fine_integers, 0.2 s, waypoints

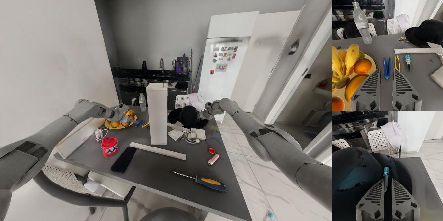R 828 -310 28, 71 0 -70, -13 -98 -13, 25. L 725 287 58, 64 -37 -68, -50 -87 0, 45. Base. Camera 38 26 524, 89 -1 -46, 0 -100 0
82776,-31045,2802,-28204,2599,-11737,2535,72516,28694,5802,26065,-7018,11479,4468,0,0,0

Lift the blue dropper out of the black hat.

82941,-30919,2893,-28162,2618,-11780,2628,72542,28691,5809,26063,-7031,11486,4640,-14,7,-1
